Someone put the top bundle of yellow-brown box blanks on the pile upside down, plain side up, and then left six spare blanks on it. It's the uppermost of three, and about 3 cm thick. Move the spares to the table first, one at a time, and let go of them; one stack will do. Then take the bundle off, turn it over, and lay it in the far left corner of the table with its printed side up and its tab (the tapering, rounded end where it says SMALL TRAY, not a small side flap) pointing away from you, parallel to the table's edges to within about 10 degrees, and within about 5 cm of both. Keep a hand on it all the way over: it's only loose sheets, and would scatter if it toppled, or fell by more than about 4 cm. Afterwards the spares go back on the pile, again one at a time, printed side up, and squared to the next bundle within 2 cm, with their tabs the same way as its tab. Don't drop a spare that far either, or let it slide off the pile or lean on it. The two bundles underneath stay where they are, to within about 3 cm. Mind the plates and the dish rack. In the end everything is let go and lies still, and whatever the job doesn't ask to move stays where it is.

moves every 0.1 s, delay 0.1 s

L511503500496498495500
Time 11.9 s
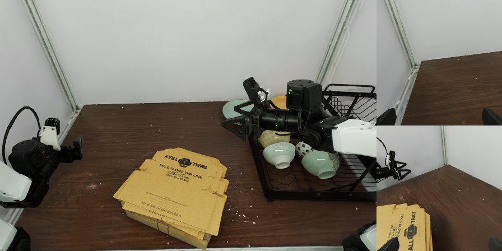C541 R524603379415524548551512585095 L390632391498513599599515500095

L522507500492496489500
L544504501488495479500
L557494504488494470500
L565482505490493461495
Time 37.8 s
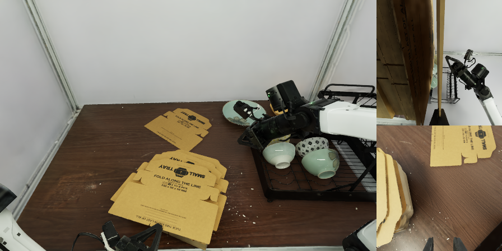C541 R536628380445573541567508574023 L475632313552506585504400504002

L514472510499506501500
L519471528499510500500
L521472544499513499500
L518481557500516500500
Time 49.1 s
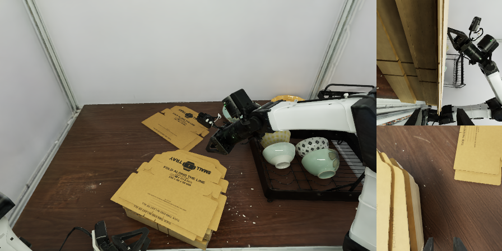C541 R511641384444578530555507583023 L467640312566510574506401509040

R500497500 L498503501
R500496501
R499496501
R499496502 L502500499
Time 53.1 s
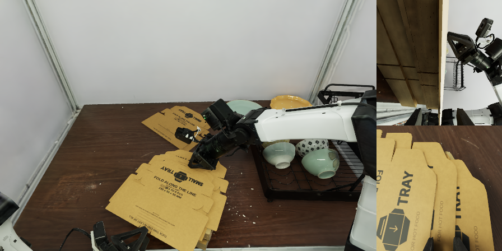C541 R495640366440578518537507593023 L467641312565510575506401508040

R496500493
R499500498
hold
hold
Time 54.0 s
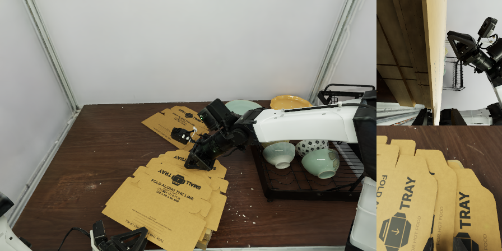C541 R493637365438576518536507593023 L467638312565509575505400509019

R509477521503503504500 L499481499503500501481
R525472532503508504500 L498481499504500501492
R540469539502511503500 L498479499504500501500
R557475533501514503500 L505475505503503502500
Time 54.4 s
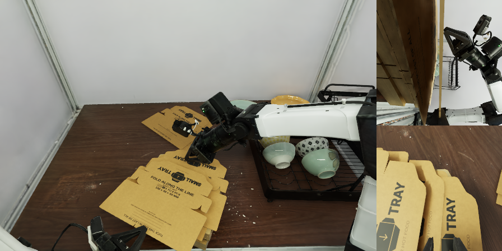C541 R497632372438575524542506591023 L467633312566507575504400507002

R564482523500515502500 L512471510503507503500
R567492510499515502500 L519468529502512502500
R569505502497516501500 L522471545502515501500
R565511501496514500500 L521481558502517501500
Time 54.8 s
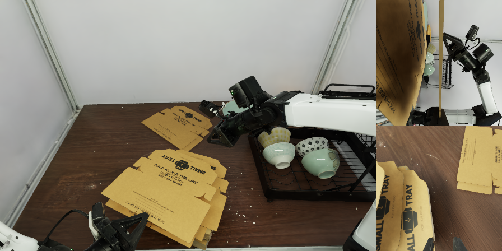C541 R517625379441572536556505583023 L469623321568505574501400506002

R560511503497513501500 L522489560503520502500
R547509503498509501500 L519499564501518504500
R536509500498505501500 L516502567500516504499
R520508497 L514508569497515505499
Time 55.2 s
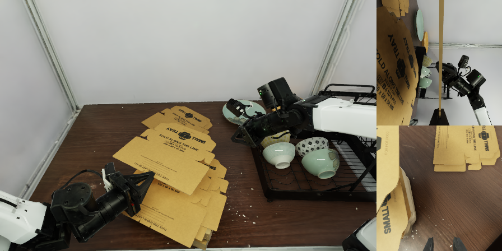C541 R533626381446573543567506574023 L470622348569507572504400505002

R510509496 L513513570495514506499
R505509494497498500500 L510511571493514505500
R504509494497498500500 L509508572492514505500
R504509494 L506500575493514503499
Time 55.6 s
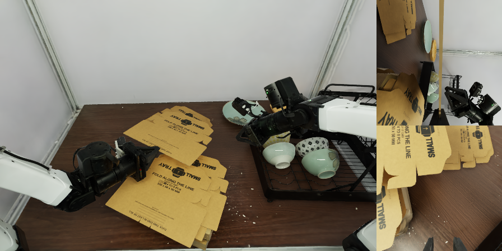C541 R534626381446572543567506574023 L470627376571517568511401512002

R504509495 L504495577494514501499
R504509496 L503486582501512498499
R503506497 L502479586508509496499
R501502499 L504506567507508497499
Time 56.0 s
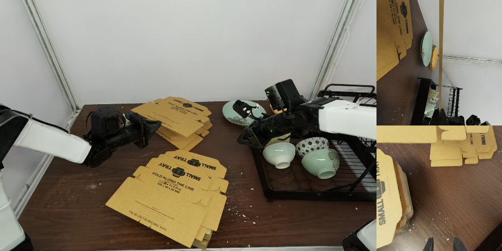C541 R535628380446574541567508574023 L469624405575517564511401513002

L506534547503507499499
L507556518498507501499
L508561504497506502499
L506542499499505500499
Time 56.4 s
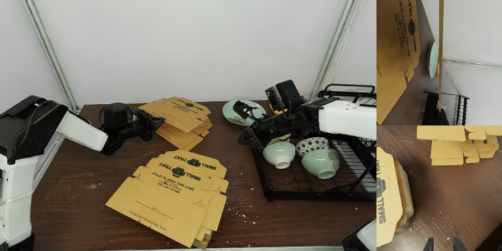C541 R535628380445573541566508575023 L470645416577524560515403519002

L505524500502504499499
L505503502504503497499
L504495502503502497500
L503493501502502498500
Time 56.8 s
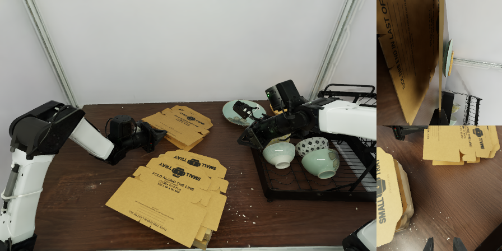C541 R535628380445573541566508575023 L470652416577524559516403519002

L503493501502502498500
L503493501502502498500
L503493501502502498500
L502493501502501498500
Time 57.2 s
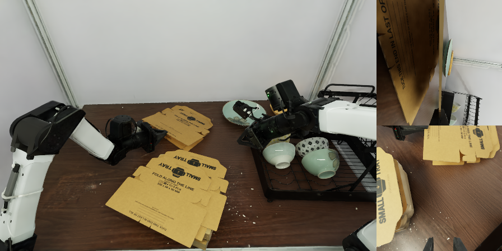C541 R535628380445573541566508575023 L471652416578524558516403519002

L501494501
L501494501
L500495501
L500496501
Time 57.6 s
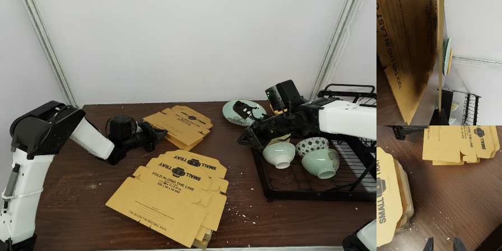C541 R535628380445573541566508575023 L471651416579523558516403517002

L500498501
hold
hold
hold
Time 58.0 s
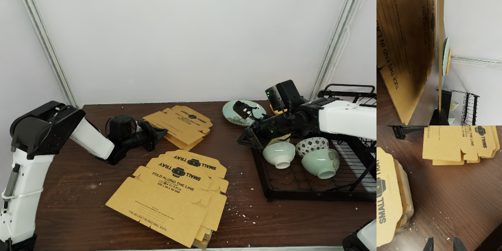C541 R535628380445573541566508575023 L471650416579522558515403517002

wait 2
L500505500500500499499
L500510500501501499499
L500512500
L500512500
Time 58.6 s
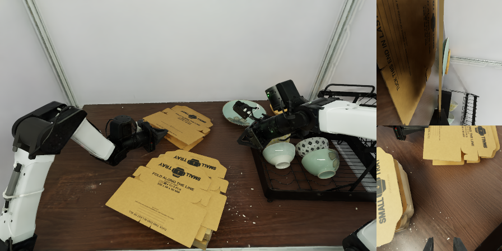C541 R535628380445573541566508575023 L471653416579521558514402517002

L499506500
L499504499
L499504500493500506518
L499504500485500512518
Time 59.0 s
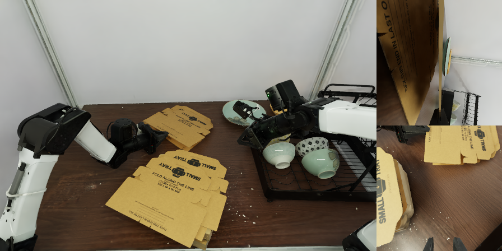C541 R535628380445573541566508575023 L471654416579521558514402516003

L500507501478500518531
L500502501476500521517
L500500500477501522516
L497506496476500522507
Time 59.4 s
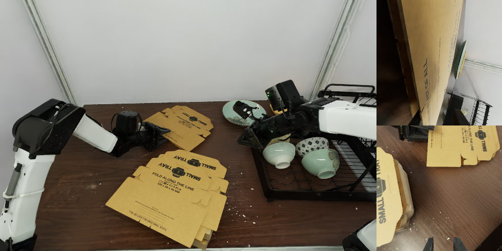C541 R535628380445573541566508575023 L473655420575541552526410534036

L493514487477501521500
L490516479478501519500
L488513474484501515500
L488507473489502511500
